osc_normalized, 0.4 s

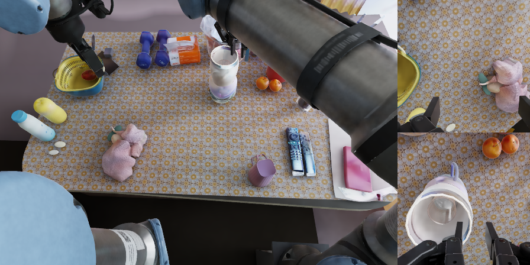R 581 -89 259, -5 -10 -99, -43 -90 11, 27. L 499 317 282, 0 0 -100, -71 -70 0, 87. Camera 79 -8 753, 43 5 -90, 4 -100 -3

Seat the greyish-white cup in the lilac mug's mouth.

[-0.276, -0.250, 0.264, 0.131, -0.066, 0.001, -0.86, 0.000, 0.000, 0.000, 0.000, 0.000, 0.000, -0.99]
